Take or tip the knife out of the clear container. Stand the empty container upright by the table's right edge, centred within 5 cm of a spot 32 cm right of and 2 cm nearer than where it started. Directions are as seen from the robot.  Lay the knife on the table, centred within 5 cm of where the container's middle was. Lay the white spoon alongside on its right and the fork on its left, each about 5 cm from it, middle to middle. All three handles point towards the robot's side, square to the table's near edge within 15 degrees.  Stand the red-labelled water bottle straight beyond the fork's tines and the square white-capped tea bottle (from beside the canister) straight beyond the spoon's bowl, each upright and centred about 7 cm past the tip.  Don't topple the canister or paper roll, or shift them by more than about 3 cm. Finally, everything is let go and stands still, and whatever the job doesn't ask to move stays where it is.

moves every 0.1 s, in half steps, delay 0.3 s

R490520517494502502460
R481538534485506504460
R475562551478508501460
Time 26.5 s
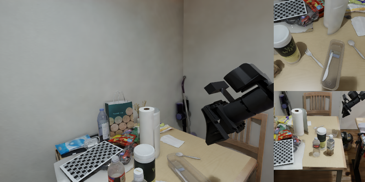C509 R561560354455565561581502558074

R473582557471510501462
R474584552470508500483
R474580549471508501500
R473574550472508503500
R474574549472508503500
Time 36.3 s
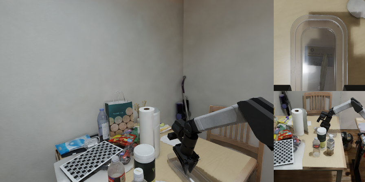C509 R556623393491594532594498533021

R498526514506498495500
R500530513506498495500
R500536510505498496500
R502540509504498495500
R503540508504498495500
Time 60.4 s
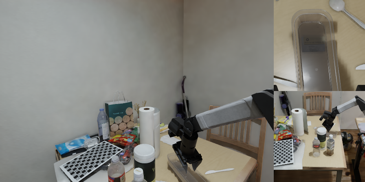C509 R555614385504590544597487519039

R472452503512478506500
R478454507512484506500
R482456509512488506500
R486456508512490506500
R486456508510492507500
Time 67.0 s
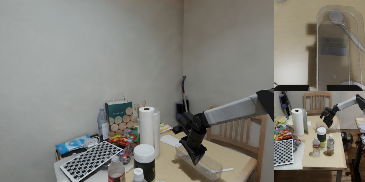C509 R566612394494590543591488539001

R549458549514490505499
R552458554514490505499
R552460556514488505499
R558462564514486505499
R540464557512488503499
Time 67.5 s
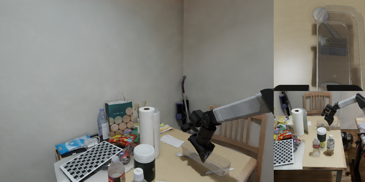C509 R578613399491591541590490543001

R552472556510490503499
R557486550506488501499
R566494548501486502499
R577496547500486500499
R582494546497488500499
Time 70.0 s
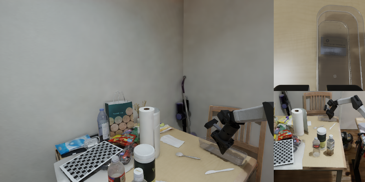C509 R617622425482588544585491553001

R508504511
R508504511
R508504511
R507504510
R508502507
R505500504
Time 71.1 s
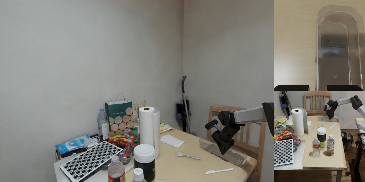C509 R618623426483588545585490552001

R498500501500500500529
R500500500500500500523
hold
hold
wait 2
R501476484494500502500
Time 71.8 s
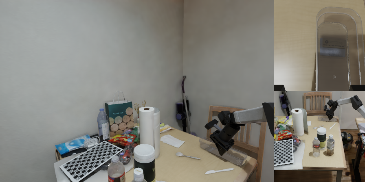C509 R618623427483587546584489552030

R503452473491500502500
R504414472492500503500
R504378475497498502500
R480368490510486510500
R453370497519474516500
R426396495521462522500
R408428493521456525500
R399458488517454527500
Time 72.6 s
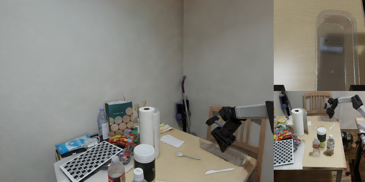C509 R618615425480588544583492554030

R390474489516452528500
R388472493516454528500
R400462499517458527500
R417464502517464522500
R433472500513470520500
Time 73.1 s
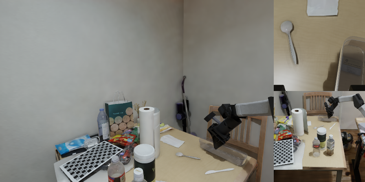C509 R605611424458580543570499571030

R443480497510476517500
R449484498506480515500
R453490500505482514500
R457494499503484510500
R461496501503486508500
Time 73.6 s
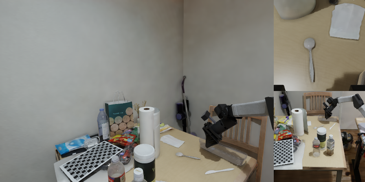C509 R593608424441571539556501583030

R462492503503488508500
R464490502503488508500
R467490502503488508500
R473490500504492505500
R477490499502494503500
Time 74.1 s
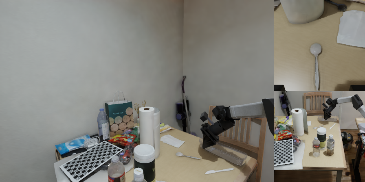C509 R589609425436568535550503586030

R480490497
R482490499
R482490499
R482490499
R484490499
R490490500
R497492502
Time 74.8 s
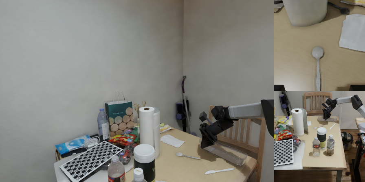C509 R587609425433566534548503588030

R502492503
R504492502
R504492502
R504494502
R504494502
R503494500
R501494502
R500496500
R500496500
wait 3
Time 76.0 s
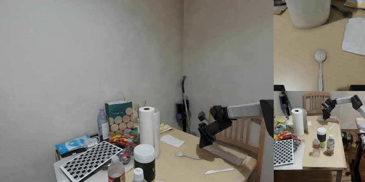C509 R585608425432566533546503589030

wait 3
R484514515500502500500
R465532531500506500500
R449550542503506500500
R438578544
R445592530493504498500
R464596522492506496500
R482584516495506496500
R492572516498506497500
R498556514498506497500
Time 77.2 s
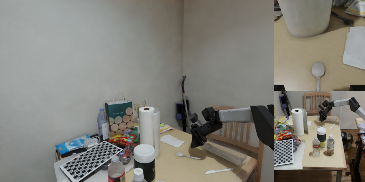C509 R574613431431563535545501589030

R503560508495506496500
R504560502495506496500
R504556502495506496500
R503558500495506496500
R504568495492504496500
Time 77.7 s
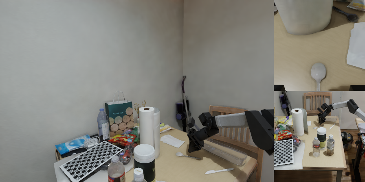C509 R572620433431563535545501589030

R504570489489504496500
R505576486486504495500
R505578484486504495500
R505576484486504495500
R505568484489504496500
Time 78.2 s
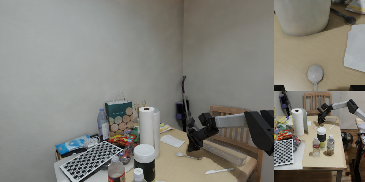C509 R572620434431562536545499589030

R505564486489504496500
R505562484489504496500
R505558486489504496500
R506558485489504496500
R505558484488504494500
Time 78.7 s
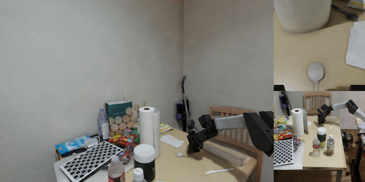C509 R572623434431563536545499589030

R505556484488504497500
R503544488490504497500
R501524492493502498500
R500500500500500500500
hold
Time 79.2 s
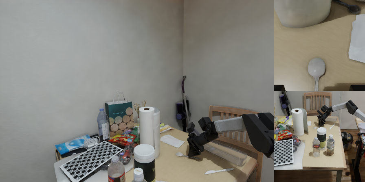C509 R573628433432565534546502589030

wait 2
R500506500
R500510500
R500510500
R500510500
R500510500
R500510497
R500510497
R500510497
R500510497
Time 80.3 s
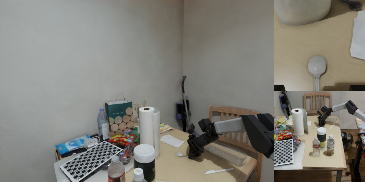C509 R573629433432565534547502588030

R500510497
R500510497
R500508497
R500508497
R500508497
R500508497
R500508497497500500470
R500508497497500500470
R500508493497500500484
R498508491496500498494
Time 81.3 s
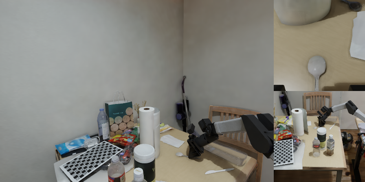C509 R573629433432564535547501588023

R498508491496500498494
R501508492496500498494
R502482489
R502456486492500499494
R500420490497508500494
R498382494504514499494
R493380468508526501494
R487376445514536505494
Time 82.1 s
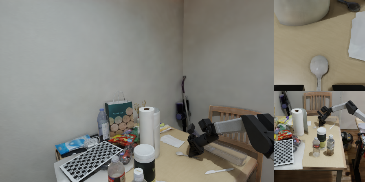C509 R573629433432564535547501588007

R482374459522534506494
R477376479528532507494
R480378493533532508494
R485384479530534507494
R488384494529528509494
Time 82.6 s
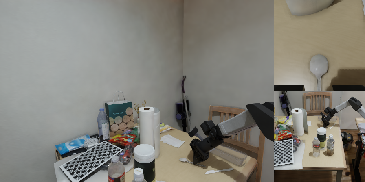C509 R572629416440571537559509580007

R484388499530524507494
R484392502532520509494
R486400491526520508494
R482404493524516509494
R483412508524512509494
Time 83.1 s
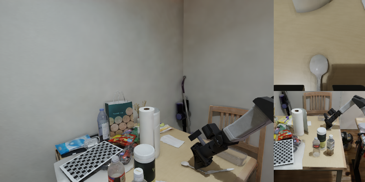C509 R571627404448571547571506570007

R486418518524508509494
R489422523523504508494
R488424524523502508494
R487424522520502507494
R484426519520500507494
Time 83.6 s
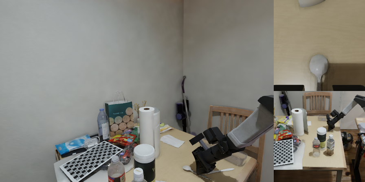C509 R570628397452572550576505565007

R485428516519500509494
R486430515519500509494
R486428518518500507494
R487426520518500507494
R487424520516500508494
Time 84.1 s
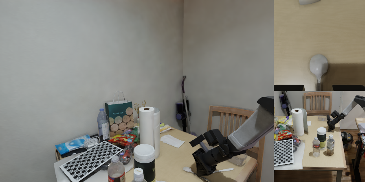C509 R569629396453571552576504565007

R487426520516500508494
R487426520516500508494
R487426520516500508494
R488428521516498508494
R491436519515498506494
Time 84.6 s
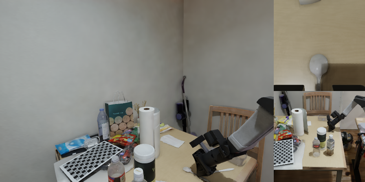C509 R569629395453571552576504564007

R495456514511498504494
R496478508
R497496502
hold
hold
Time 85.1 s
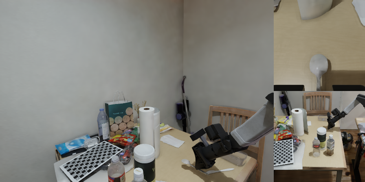C509 R568620398451566557577501564007

R496512505
R494522509502498503494
R494524509
R496534505
R502546499
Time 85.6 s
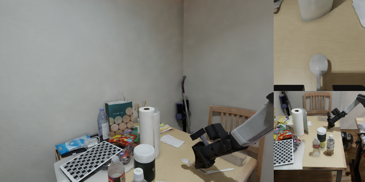C509 R568620398450565557576501565007

R504552495493500498494
R504554489490500497494
R506554488490500497494
R506554485490500497494
R506552485490500497494
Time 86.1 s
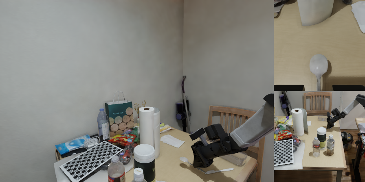C509 R567620400449562559576500565007

R506548485490500497494
R508544487492500496494
R508542487492500496494
R508542487492500496494
R506542485492500496494
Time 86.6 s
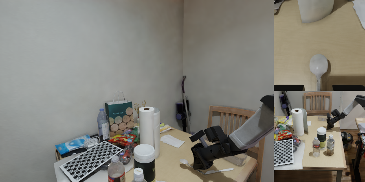C509 R567622400449563558576501566007

R506538485492500496494
R506524491
R503506500
R501496504
R501496504
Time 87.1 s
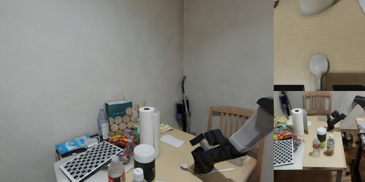C509 R567627398449566556576502565007

R501496504
R501496504
R500496503
R500496503
R501496504
R501496504
R501496504
R500496503501502502524
R500496503501502502524
R500496503501502502520
R500496503
R500496503
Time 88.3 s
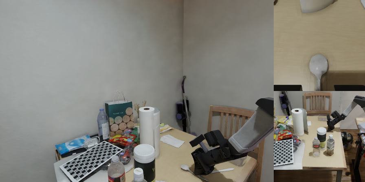C509 R567628398449566556575502566020

hold
R505476486496500498500
R513456473490498497500
R524428465488488494500
R530404460486480491500
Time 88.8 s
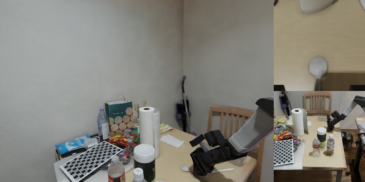C509 R567628398449566556575502566030

R546418471484466489500
R557444480480456487500
R566474478475450483500
R569498466470446480500
R563516458466444478500
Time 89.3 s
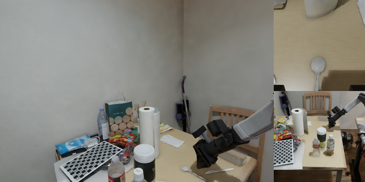C509 R572615397448569551570501571030

R562530449463442477500
R564526448465442476500
R566518451468444477500
R566508458471446477500
R566506461473446477500
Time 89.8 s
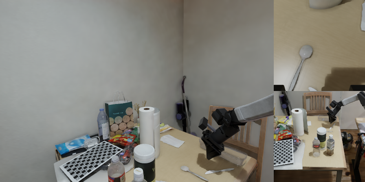C509 R586610402447578532549497587030

R570506463475446476500
R574508462477446472500
R575508464479450471500
R571508465480454473500
R557508466482462479500
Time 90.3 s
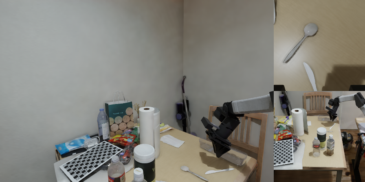C509 R597609405452587512520498598030

R548508467483468483500
R540508470484472485500
R537508475486476488500
R533508478487480490500
R527508475487486492500
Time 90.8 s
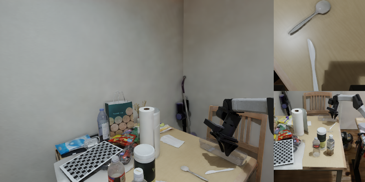C509 R608609406463593500498499600030

R525508479487488492500
R522506483490490493500
R522506486491490494500
R521508485491492494500
R517508483490496497500
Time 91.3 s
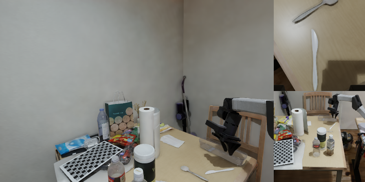C509 R612608407468595497488499599030

R515510479489496498500
R511510477489498498500
R508510477489498498500
R508510477487498500500
R507510475487498500500
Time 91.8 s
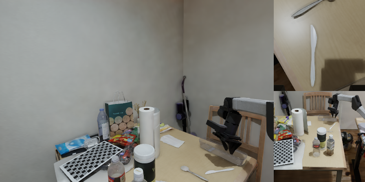C509 R613608408470595498485497599030

R507510480489498498500
R506506485492500499500
R502502493
hold
hold
hold
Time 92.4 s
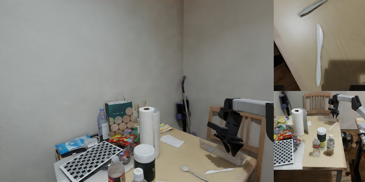C509 R614609405471595493485503599030

hold
hold
R481520514507502500500
R461540529514504499500
R448562521513504500500
R438554524517504500500
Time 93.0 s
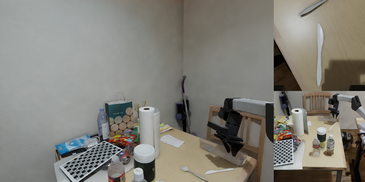C509 R614609405471595493485503599030

R441524531523502501500
R456506535524502502500
R473496535524504502500
R481494529521504502500
R485486526518504501500
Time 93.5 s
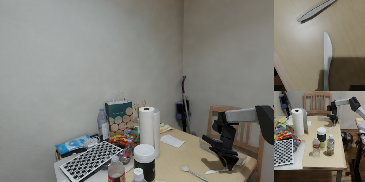C509 R607626401472595486484510598030

R488482524517504502500
R491488522516502501500
R491490519514502502500
R491494519514502502500
R491500519513502500500
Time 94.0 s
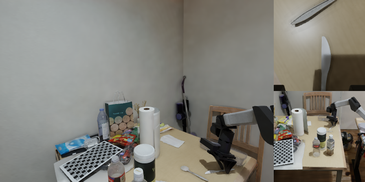C509 R605630402472595488484508598030

R491500519513502500500
R490506517511502502500
R491512514511502502500
R491512514510502500500
R492512513508502501500
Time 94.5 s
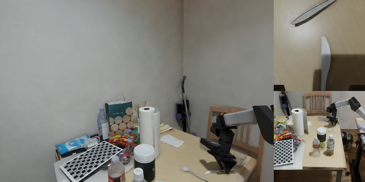C509 R605630402472595489484507599030

R491512514508502501500
R491512514508502501500
R491512514508502501500
R491512514508502501500
R492512513508502501500
R492512513508502501500
R492512513508502501500
